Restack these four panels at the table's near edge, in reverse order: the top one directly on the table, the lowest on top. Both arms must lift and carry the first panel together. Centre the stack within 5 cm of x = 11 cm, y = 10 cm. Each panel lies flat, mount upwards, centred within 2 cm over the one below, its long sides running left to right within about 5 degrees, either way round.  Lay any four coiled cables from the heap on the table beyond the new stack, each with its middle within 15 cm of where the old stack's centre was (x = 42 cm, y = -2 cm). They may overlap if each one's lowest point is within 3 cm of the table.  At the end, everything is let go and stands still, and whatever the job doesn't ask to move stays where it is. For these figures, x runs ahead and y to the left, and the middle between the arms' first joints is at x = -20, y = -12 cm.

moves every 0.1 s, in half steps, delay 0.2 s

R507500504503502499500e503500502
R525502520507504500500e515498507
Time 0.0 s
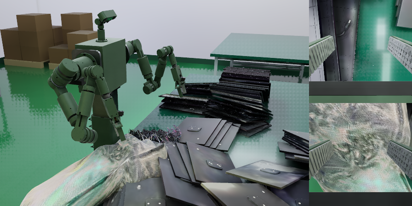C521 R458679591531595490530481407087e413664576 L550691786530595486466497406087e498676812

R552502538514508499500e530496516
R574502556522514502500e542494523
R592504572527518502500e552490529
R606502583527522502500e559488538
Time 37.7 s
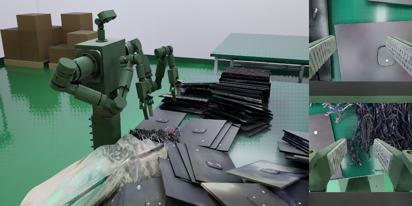C521 R489687682518598490453500412047e450650639 L536689765516598494461500408083e499670790

L502500497e501500498
L509500482e503496495
L519500465e507490488
L527500451500502500500e509484482
L534500436e511480474
L538500425498504499500e513474471
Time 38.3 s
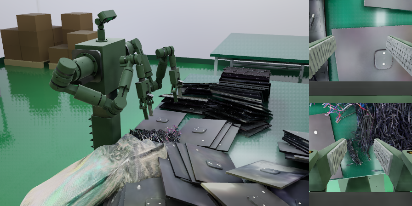C521 R489687682518598490453500412047e450650639 L540689757516598493461500408083e500668787

L542502415e514470469
L543506409501502498500e516466465
L543506409501502498500e515462464
L542510406501504498500e514460462
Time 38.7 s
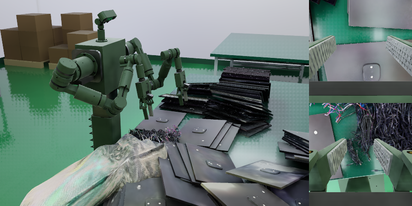C521 R489687682518598490453500412047e450650639 L549690739517598492459500409083e503662780

L539512404e514456462
L536516410501502498500e511456462
L533518415502504497500e507456465
L529518422e506456466
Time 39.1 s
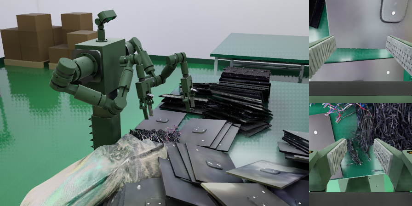C521 R489687682518598490453500412047e450650639 L558693718518598492457501410083e506652772

L525518431502502497500e505456468
L522520441e503460472
L519520449502500497500e501462475
L516516458e500466477
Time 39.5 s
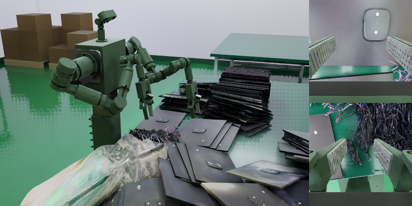C521 R489687682518598490453500412047e450650639 L564698703520598493455503411083e507643765

L512514468502502497500e500472481
L510512476e498480487
L507508485e499486490
L502504492e499494495
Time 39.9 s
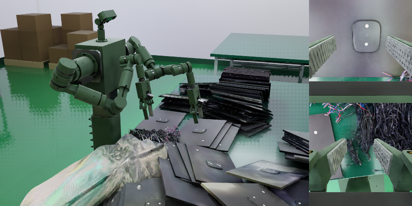C521 R489687682518598490453500412047e450650639 L567701695522597494455505411083e507637761

Le500500500
hold
hold
hold
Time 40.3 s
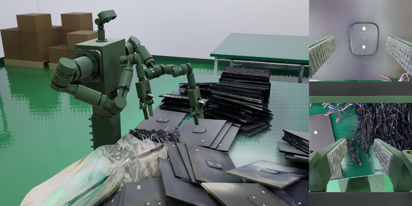C521 R489687682518598490453500412047e450650639 L567702694522597494455505411083e507635760

hold
L498512499
L499524497
L498528496
L498528496
L497528498498500499500e504516512
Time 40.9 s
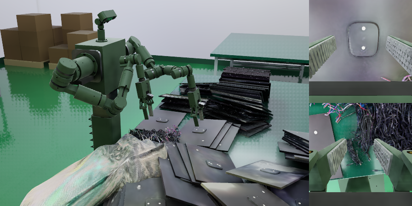C521 R489687682518598490453500412048e450650639 L567706694522597494455505411083e507636760

L497528498e506516513
L498528499
L500524500
L502522501
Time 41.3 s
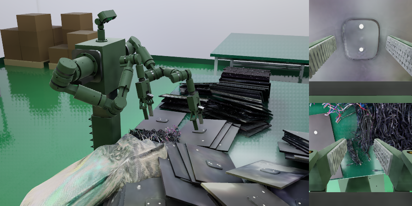C521 R489687682518598490453500412047e450650639 L567712693523597493455505411083e507638762

L500516500
L500510500
L500504500500500500472e509496505
L500502500500500500472e509496505
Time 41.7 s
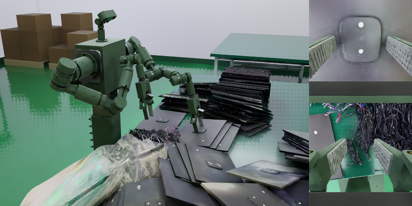C521 R489687682518598490453500412048e450650639 L567715693523597493455505411083e507639762

L502500501500500500478
L500500500500500500485
L502500501500500500485
L502500501500500500485
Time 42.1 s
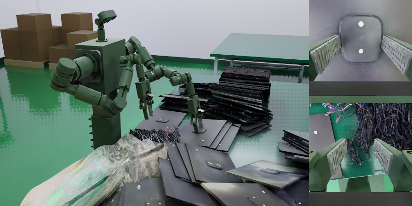C521 R489687682518598490453500412048e450650639 L567715693523597493455504411071e508637761

L502480504509498496490
L503460507518498490490
L517454526515496490490
L528458547510494495490
L531460556510494495490
L530460555510494495490
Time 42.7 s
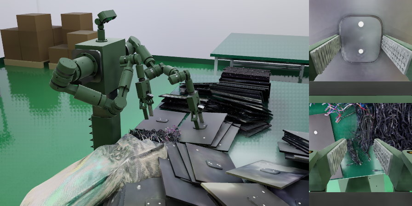C521 R489687682518598490453500412048e450650639 L570707699528596505459517411071e508632759

L530460555510494495490e525488520
L531460554510494495490e525486520
L531460556510494495490
L530460555509496496490
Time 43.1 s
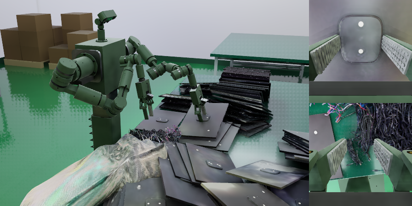C521 R489687682518598490453500412048e450650639 L576698711531594514464526410071e512630763

L518478532507498497490
L506494506
hold
hold
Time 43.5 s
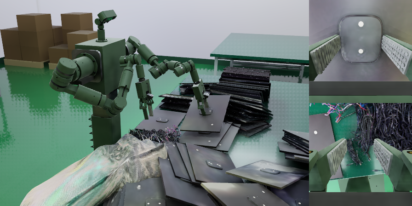C521 R489687682518598490453500412048e450650639 L580693718533592519466531411071e515629765

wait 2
L497502501e501506503
L490506501497500501490e500514507
L481512500e498526511
L471520501499502502490e496534511
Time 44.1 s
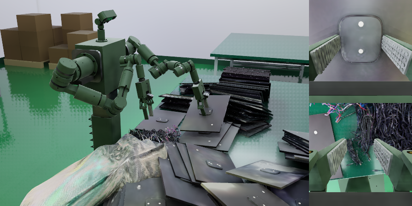C521 R489687682518598490453500412048e450650639 L579694718533593518466530411071e514630766

L461526502498502503490e492544516
L452530506495502504490e489554522
L443532510495502504490e484564526
L433536514495500504490e479566527
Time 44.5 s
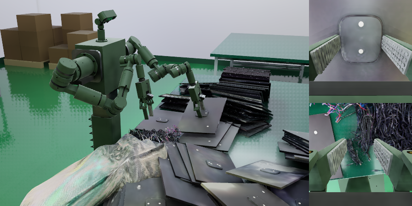C521 R489687682518598490453500412048e450650639 L571698719531594516465527410071e513640769

L426534518494500506490e476570532
L419534526493502508490e471572536
L415532533493502508490e465572539
L412530538492500509490e462570540
